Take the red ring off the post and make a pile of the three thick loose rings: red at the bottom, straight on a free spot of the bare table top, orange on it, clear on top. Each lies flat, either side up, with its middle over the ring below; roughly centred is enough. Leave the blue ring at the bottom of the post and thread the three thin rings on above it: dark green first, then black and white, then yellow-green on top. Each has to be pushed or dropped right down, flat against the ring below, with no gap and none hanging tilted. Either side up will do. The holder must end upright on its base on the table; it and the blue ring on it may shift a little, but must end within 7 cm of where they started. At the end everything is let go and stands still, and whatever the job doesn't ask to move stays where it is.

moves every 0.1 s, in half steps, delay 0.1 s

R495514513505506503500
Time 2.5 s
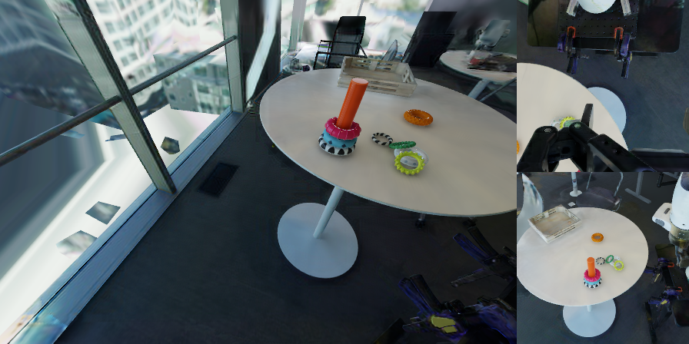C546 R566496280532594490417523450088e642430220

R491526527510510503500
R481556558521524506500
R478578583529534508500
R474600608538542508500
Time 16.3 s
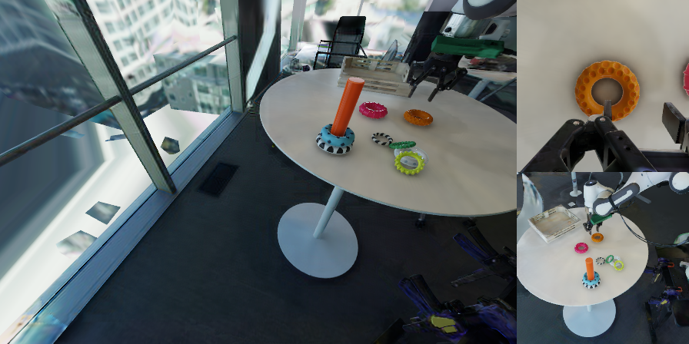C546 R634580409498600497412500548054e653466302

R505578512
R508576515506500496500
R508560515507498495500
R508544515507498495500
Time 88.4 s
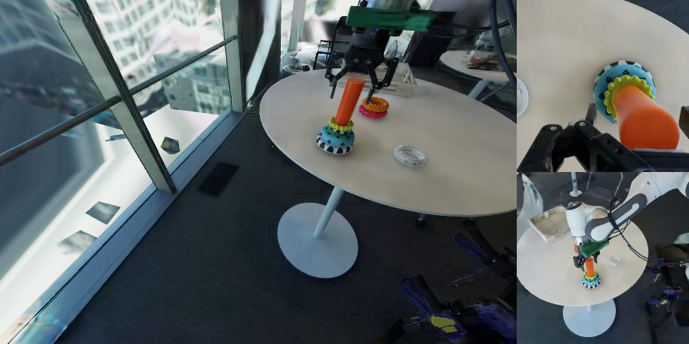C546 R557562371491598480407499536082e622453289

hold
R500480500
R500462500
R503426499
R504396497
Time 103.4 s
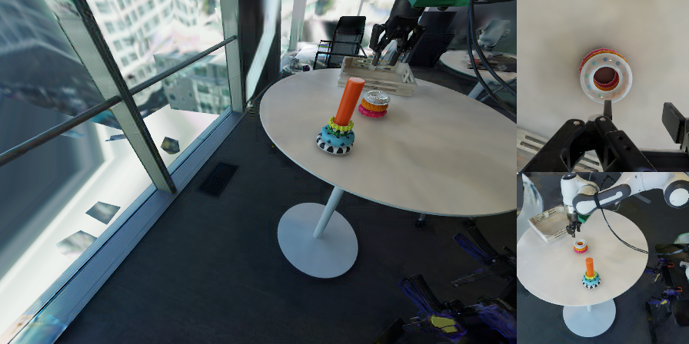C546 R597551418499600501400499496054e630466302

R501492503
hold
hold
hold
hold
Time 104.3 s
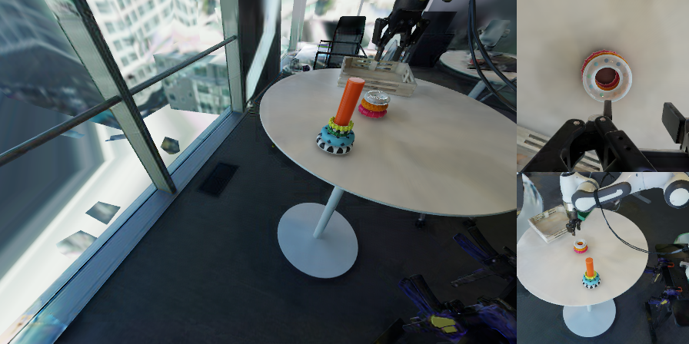C546 R597550418499600500400499496054e630467302

R498504504
hold
hold
hold
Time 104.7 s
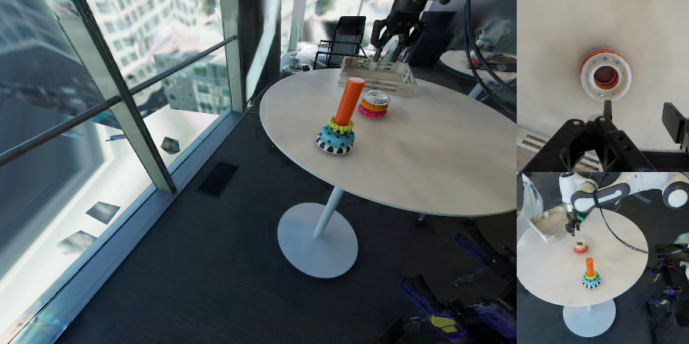C546 R597551418499600499400499496054e630468303

hold
hold
hold
hold
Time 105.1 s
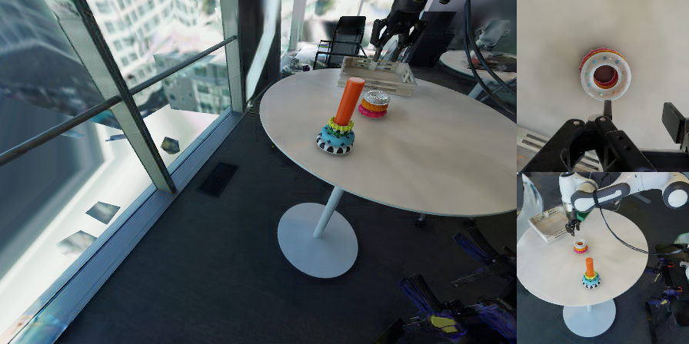C546 R597551419499600500400499496054e630468303

hold
hold
hold
hold
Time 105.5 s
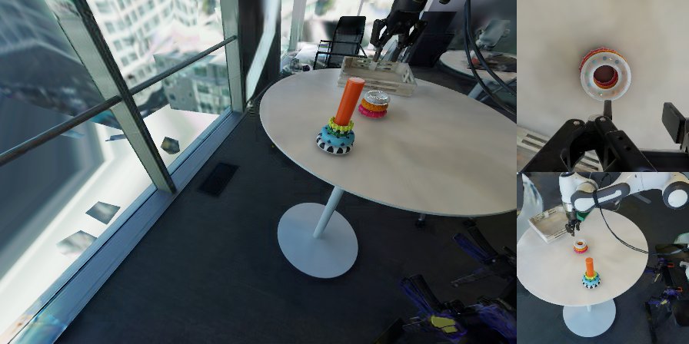C546 R597551419499600500400499496054e630468303

hold
hold
hold
hold
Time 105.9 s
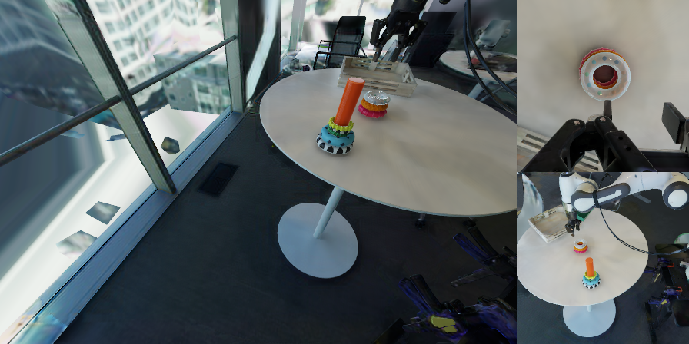C546 R597551418499600500400499496054e630468303

done
